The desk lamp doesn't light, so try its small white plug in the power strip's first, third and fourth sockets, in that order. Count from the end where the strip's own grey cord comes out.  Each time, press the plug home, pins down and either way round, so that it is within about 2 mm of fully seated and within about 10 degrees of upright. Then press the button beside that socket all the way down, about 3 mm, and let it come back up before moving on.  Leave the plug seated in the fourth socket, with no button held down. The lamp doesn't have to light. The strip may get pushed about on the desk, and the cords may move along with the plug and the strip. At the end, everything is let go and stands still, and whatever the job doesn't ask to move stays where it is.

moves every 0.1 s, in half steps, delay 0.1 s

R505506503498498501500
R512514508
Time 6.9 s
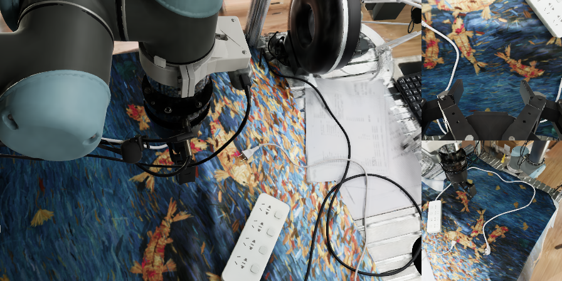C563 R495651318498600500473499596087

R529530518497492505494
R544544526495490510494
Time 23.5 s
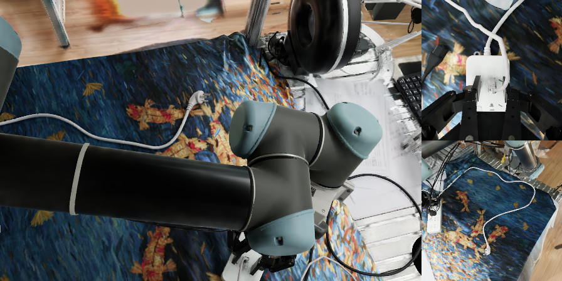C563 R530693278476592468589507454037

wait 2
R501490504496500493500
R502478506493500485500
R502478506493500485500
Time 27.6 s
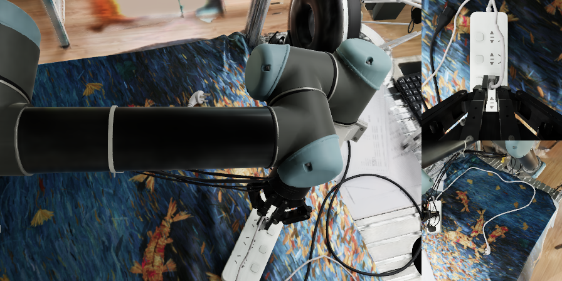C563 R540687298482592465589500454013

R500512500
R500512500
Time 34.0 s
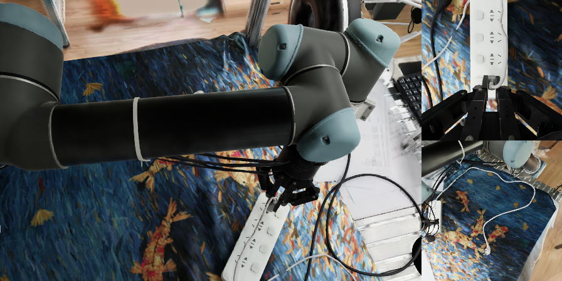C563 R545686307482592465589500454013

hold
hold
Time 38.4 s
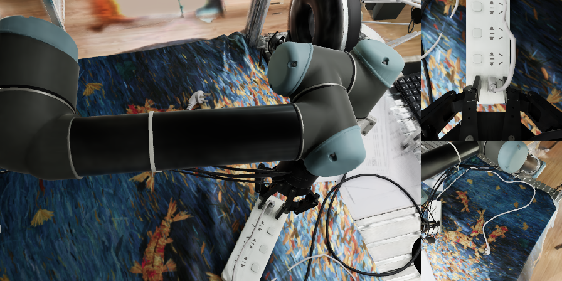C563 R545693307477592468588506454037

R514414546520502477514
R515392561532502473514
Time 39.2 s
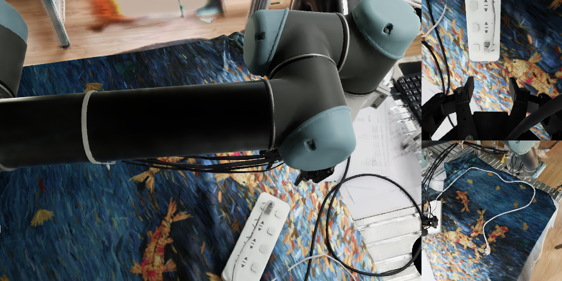C563 R549670321496600495588501453060

R504464517512500492500
R502478509506500495500
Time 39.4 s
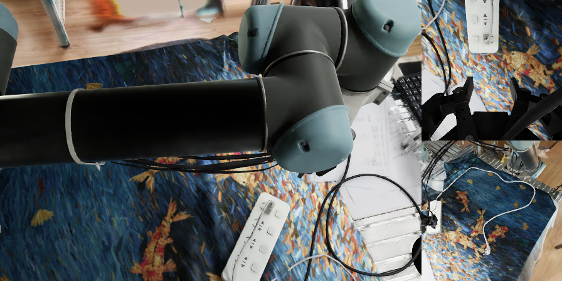C563 R549667322498600498588501453060

R501486504
R498492501
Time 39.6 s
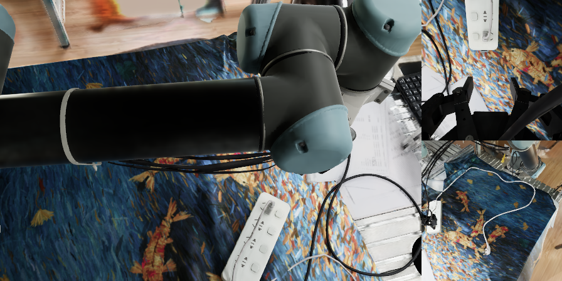C563 R550666323499600500588501453060

R498494501
R500494500
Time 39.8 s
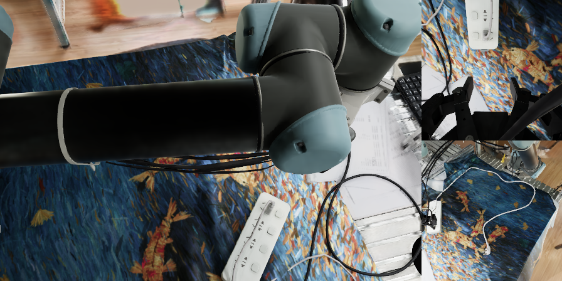C563 R550666323500600500588500453060

R500496500
hold
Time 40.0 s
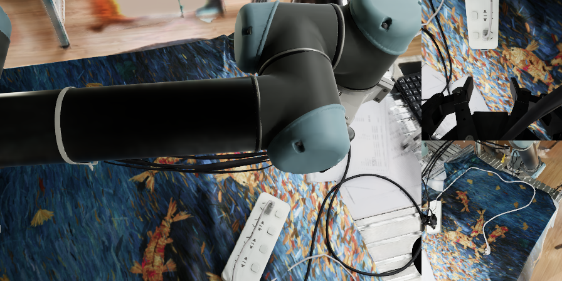C563 R550665323500600500588500453060

hold
hold
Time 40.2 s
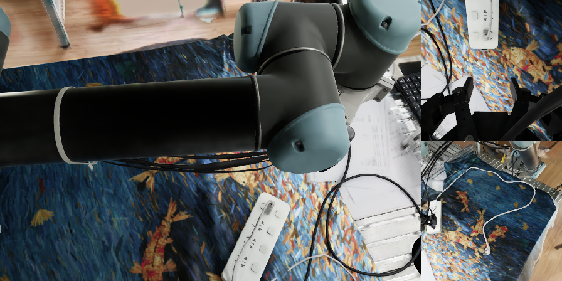C563 R550665323500600500588500453060

hold
hold
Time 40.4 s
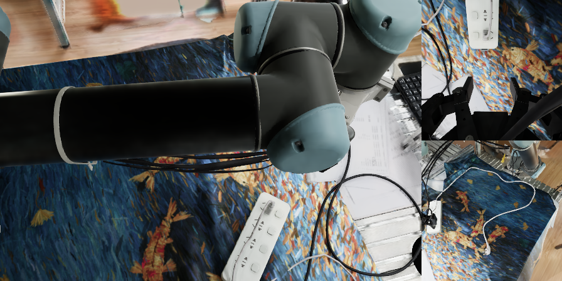C563 R550665323500600500588500453060

hold
hold
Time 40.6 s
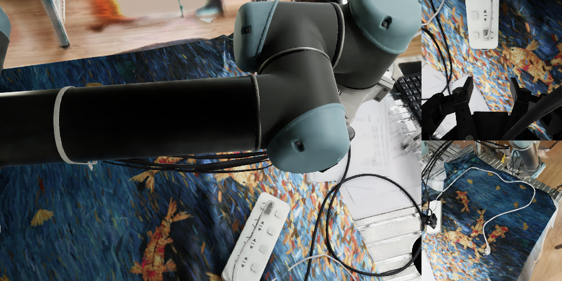C563 R550665323500600500588500453060

hold
hold
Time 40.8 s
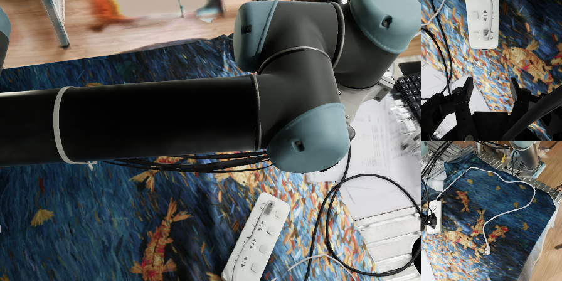C563 R550665323500600500588500453060

hold
hold
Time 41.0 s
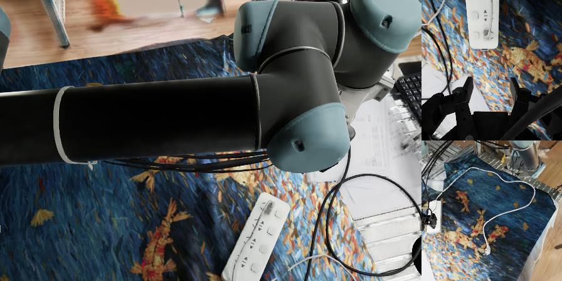C563 R550665323500600500588500453060

hold
hold
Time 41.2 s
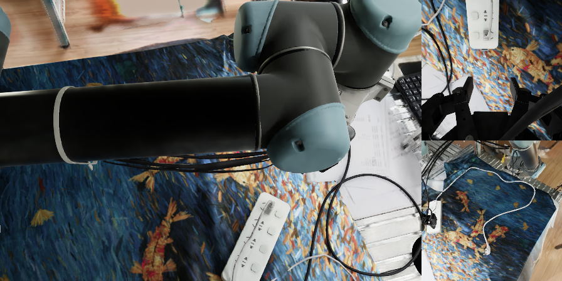C563 R550665323500600500588500453060

done
